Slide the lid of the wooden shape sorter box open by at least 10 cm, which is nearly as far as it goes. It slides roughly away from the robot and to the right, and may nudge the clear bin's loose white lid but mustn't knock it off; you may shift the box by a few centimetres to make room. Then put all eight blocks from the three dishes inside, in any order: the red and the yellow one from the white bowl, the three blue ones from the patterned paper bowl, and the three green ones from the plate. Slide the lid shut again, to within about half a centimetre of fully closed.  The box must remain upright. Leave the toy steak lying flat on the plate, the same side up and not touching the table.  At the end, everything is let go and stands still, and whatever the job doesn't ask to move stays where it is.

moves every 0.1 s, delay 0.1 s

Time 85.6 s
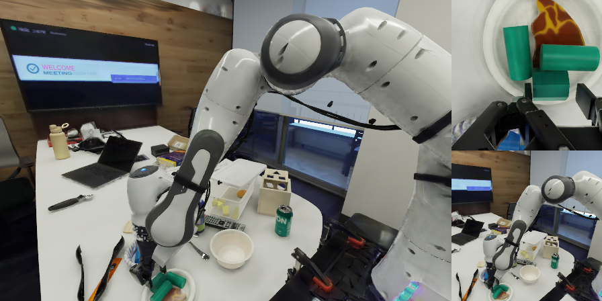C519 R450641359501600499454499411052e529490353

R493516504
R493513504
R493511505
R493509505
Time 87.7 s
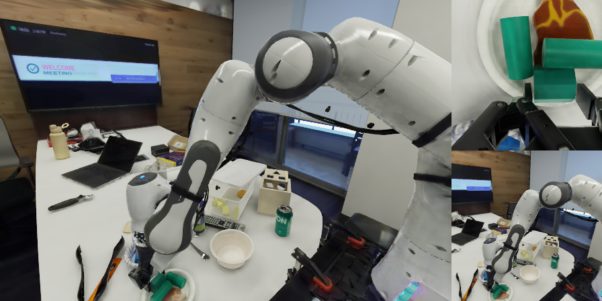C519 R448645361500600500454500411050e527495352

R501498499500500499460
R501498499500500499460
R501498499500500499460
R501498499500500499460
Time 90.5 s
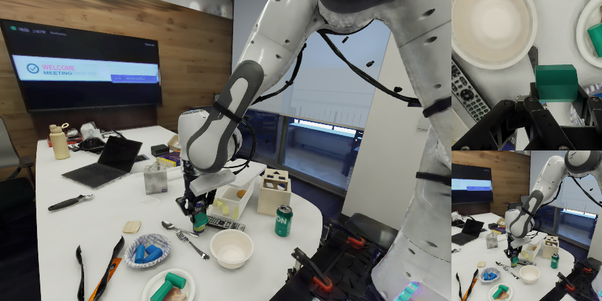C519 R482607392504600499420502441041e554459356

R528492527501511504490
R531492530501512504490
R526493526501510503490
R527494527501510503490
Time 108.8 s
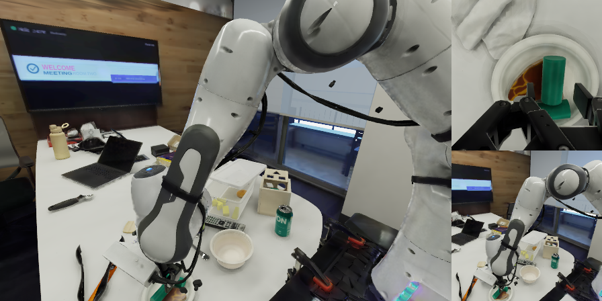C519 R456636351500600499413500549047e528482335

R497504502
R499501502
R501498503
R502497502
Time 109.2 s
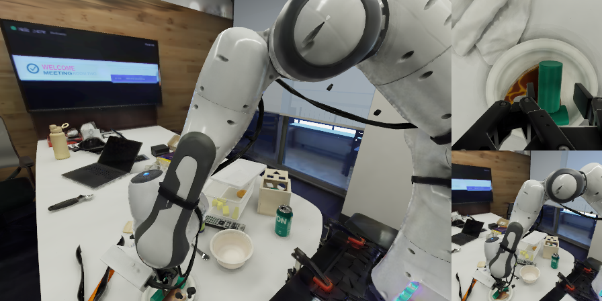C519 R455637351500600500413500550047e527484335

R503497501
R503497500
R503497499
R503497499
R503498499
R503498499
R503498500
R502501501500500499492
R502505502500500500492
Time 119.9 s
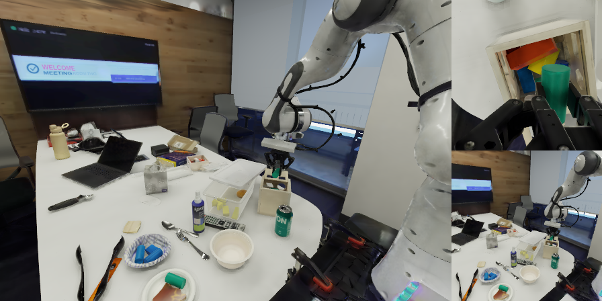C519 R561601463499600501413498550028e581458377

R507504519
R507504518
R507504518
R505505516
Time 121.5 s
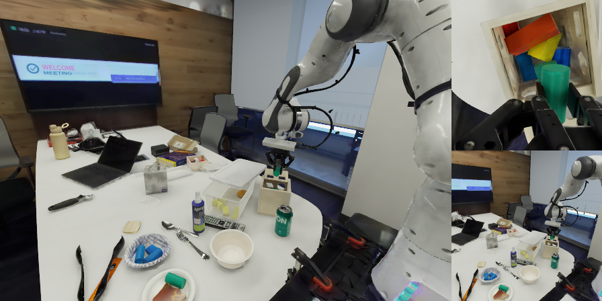C519 R564603469500600500413500550028e580462381

R501498498
R501498498
R500498498
R500498498
R500498498
R489509497502496505490
R479520497505491511490
R480520498505491510490
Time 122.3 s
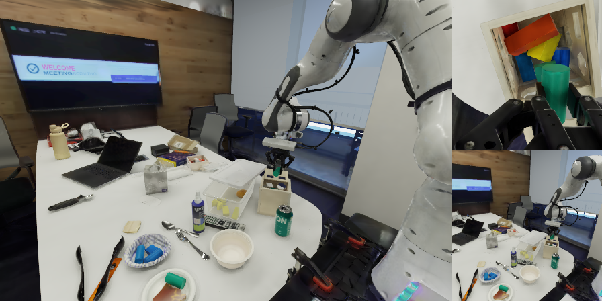C519 R561604469497600500412497548028e581462381

R484528500506492510490
R487533504506493509490
R490527505505495507490
R495529507504497504490
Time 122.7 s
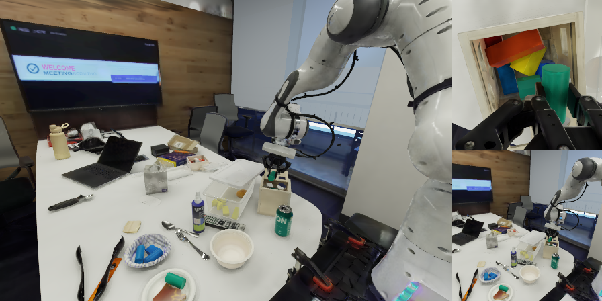C519 R557611467488599503410488541028e582465384

R498527509503498502490
R498524510503499502490
R497523511503499502490
R497521512502500502490
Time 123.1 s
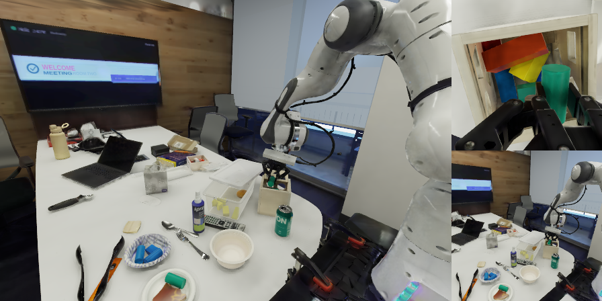C519 R557617467488599504409487540028e583468387

R497519512502500502490
R497516512502500502490
R497516511503500502490
R497516510503500502490
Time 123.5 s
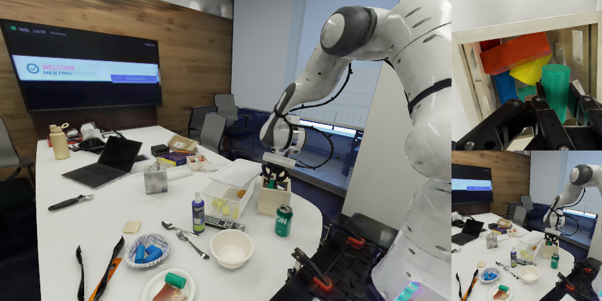C519 R557620468488599503409487540028e582471389

R497516509503500502490
R497516508503500502490
R497512509502500502490
R497510509502499502490
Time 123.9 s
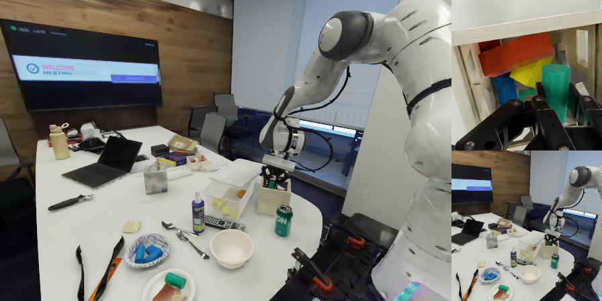C519 R557623467488599504409488540028e582472391

R497507509502499503490
R497506509502500503490
R497506508502500502490
R497506508502500502490
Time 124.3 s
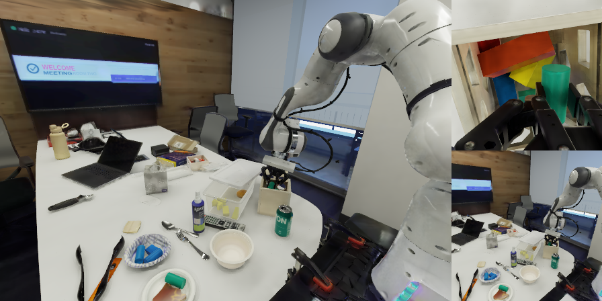C519 R557623468487599504409486539028e583474392

R497506507
R498505505
R500503503
hold
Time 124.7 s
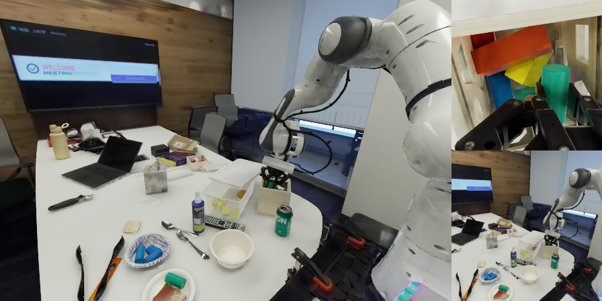C519 R557625470486599505409485539028e583475392

hold
R499498499
R499498499
R500498499
R501498499
R501498499
R501498499
R501498499
R501498499
R501498499500500500514
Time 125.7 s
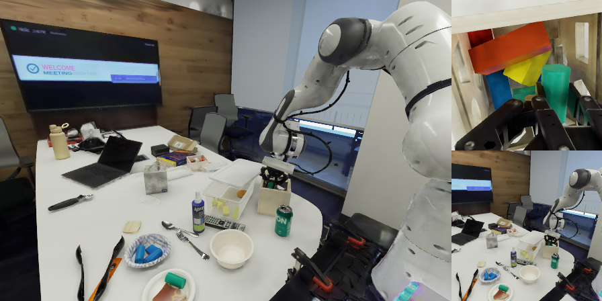C519 R556625470486599505409485539028e584475393

R501498499500500500507
R501498499500500500507
R501498499
R501499498
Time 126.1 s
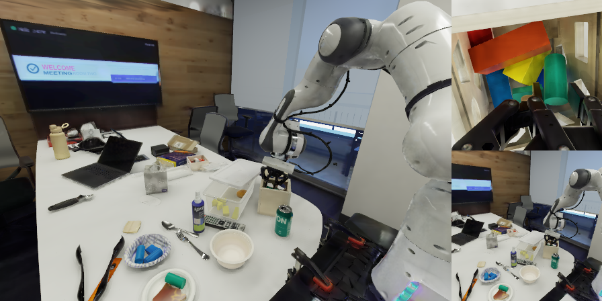C519 R556625470485599506409484539035e584475393

R501500498
R501500497
R501500497
R501500497
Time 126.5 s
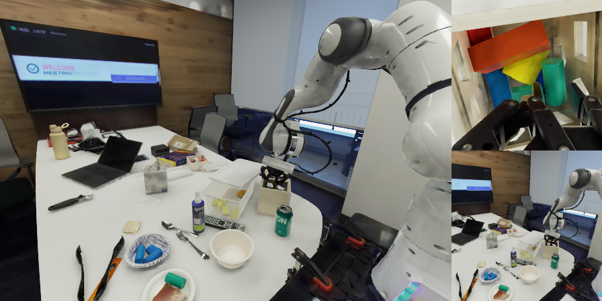C519 R556625470485599506409484539035e584475393

R501500498
hold
hold
R500486500
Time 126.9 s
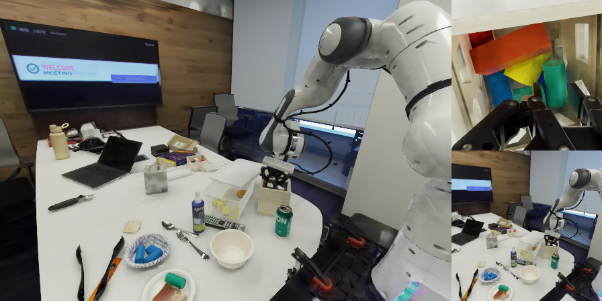C519 R557625470486599505409485539035e584474392

R500473500
R498452497
R497436493499500499500
R485432477498500498500
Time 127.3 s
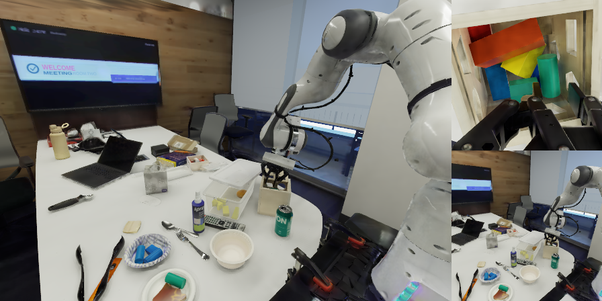C519 R556615471485599507409483538035e584468388

R474434463498500497500
R467451454498500496500
R467468451498500495500
R471480453498501495500
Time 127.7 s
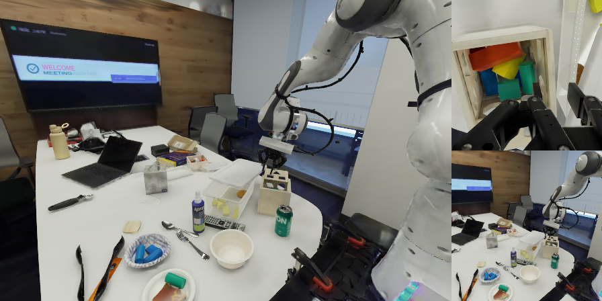C519 R546598462485599506409483537035e583457377

R482489465498501496500
R483494468498502496500
R481496470499502496500
R476497467499501496500
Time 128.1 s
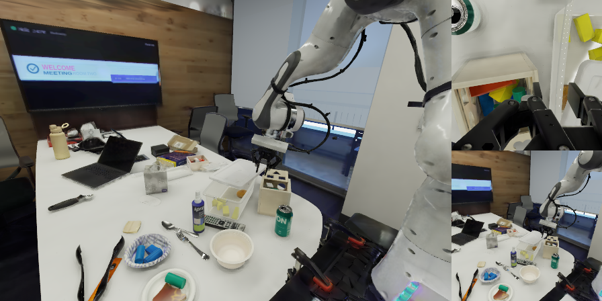C519 R539596451486599504408486538035e580453369

R478497473500501496500
R476498473501501496500
R475500472501501496500
R473501470501501497500
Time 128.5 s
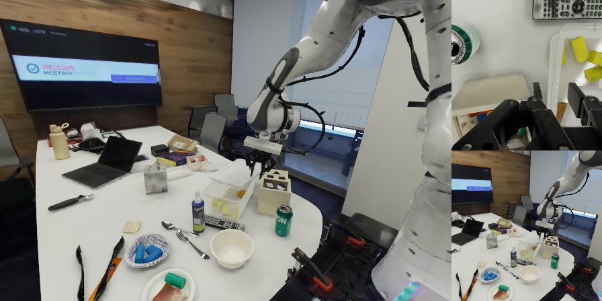C519 R531596441488599502408488537035e577451365

R477501476502501497500
R476502475502501497500
R475503474502501497500
R471504471502501497500
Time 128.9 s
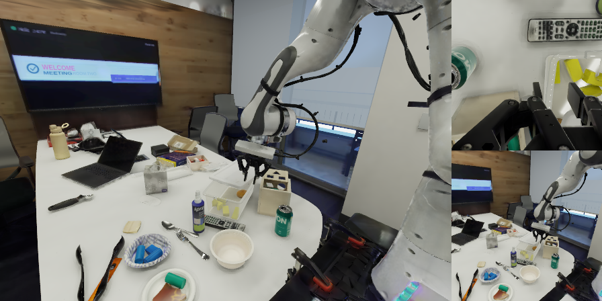C519 R522597430490599501408490537035e574450362

R476504477502501497500
R474505476502501498500
R474506476502502498500
R471508473502502497500
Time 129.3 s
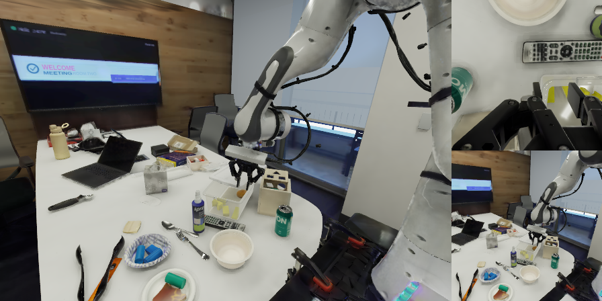C519 R516598422491600501407491537035e571450359

R475507478502501497500
R473509477502501498500
R472512477502501498500
R469515475502501498500
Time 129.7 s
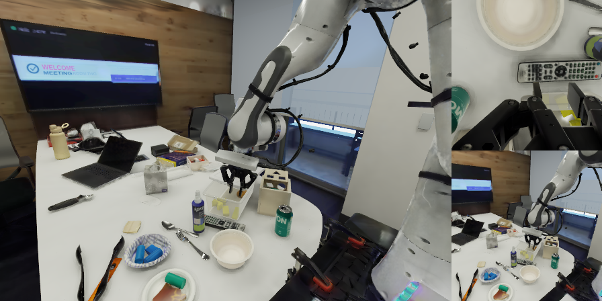C519 R507600411492600501407492537035e567450356

R472515480502501497500
R471517479502501497500
R469518479502501497500
R465520477502501498500
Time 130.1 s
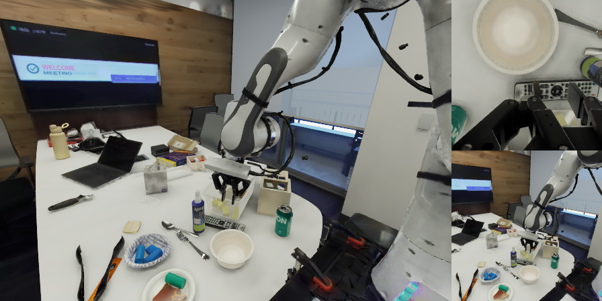C519 R502602403494600500407494536035e564451354

R468518483
R466519483
R465521482502501498500
R462522478502501498500
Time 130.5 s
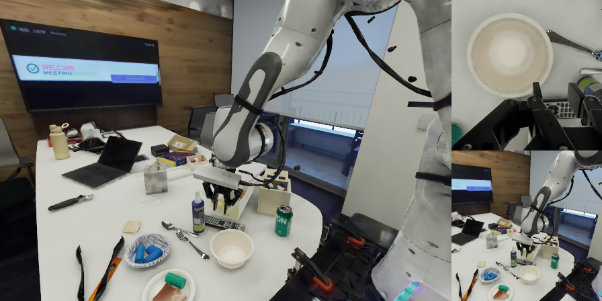C519 R493606393495600500407495536035e558454351

R466520483502501498500
R465522482502501498500
R464524481502501498500
R461526479502501498500
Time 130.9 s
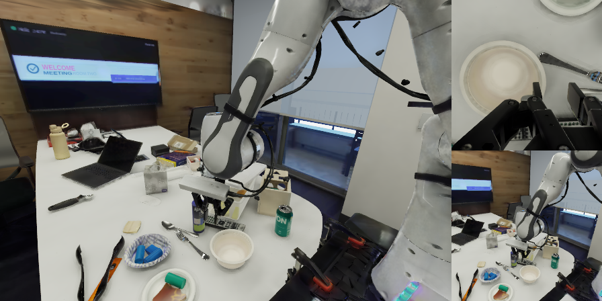C519 R486610385496600499407496536035e552457349

R466523483502500498500
R465525482502500498500
R464526480502501497500
R462529477502501497500
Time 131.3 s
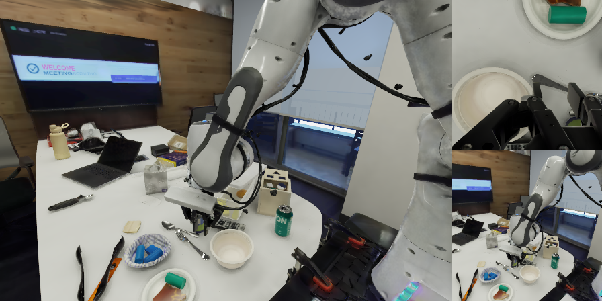C519 R479614378496600499407497536035e547461347

R467526481502501497500
R468529481502500497500
R468532482502501497500
R467534481502501497500
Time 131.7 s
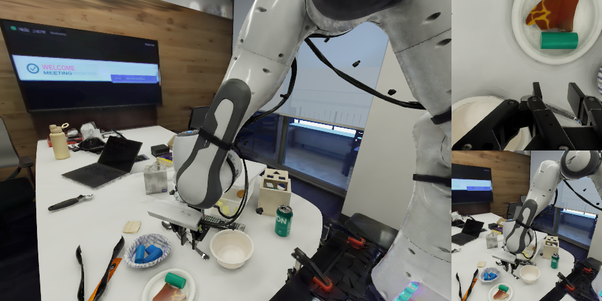C519 R472620370497600498406498535035e541466344

R470532483502501497500
R476534489502501497500
R482534495502501497500
R486534500502501497500
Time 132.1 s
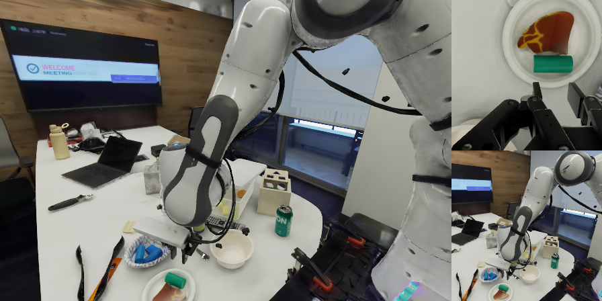C519 R466627364498600498406499535035e536472343

R488531502502501498500
R488528502
R488524502
R487522501
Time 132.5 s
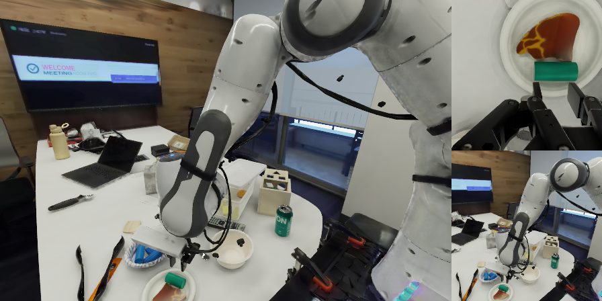C519 R466633364500600498406500535035e532477343

R487521501
R487520500
R488520500
R488518500
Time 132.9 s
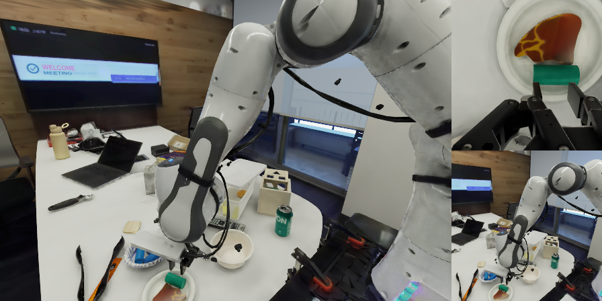C519 R465635363500600498406501535035e531479343

R489515500
R489513501
R490511501
R490511501
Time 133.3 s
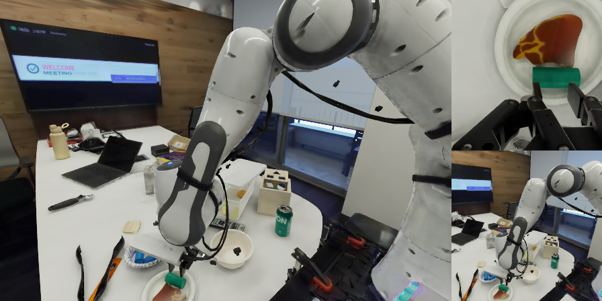C519 R465637363500600498406501535035e530480343

R491511501
R492510501
R495508502
R497504502
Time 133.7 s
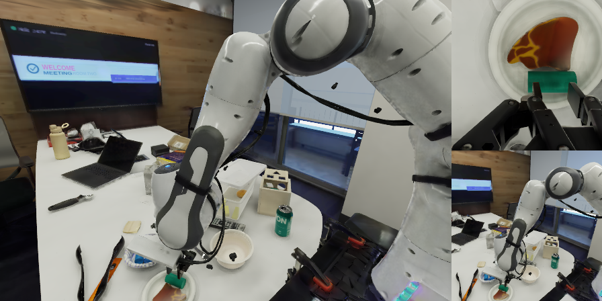C519 R463639363500600499407500536035e529482342

R499501502
R500498501
R501497501
R501497500
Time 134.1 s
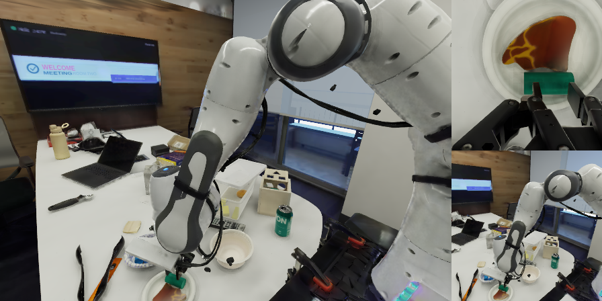C519 R462640364500600500407499536035e528484342

R502498499
R502498499
R502498499
R502498499
R502498499
R502498499
R502498499499500499540
R502498499499500499540
R502498499499500499537
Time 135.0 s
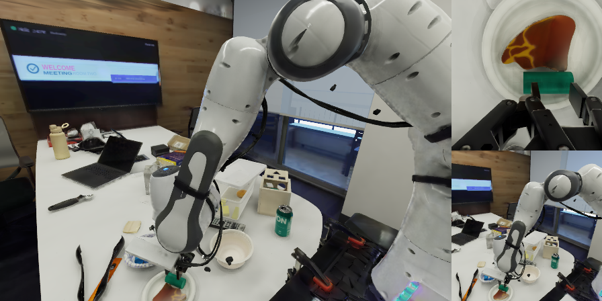C519 R462640364500600500407499536053e528484342

R502498499499500499527
R502498499499500499517
R502498499499500499508
R502499499
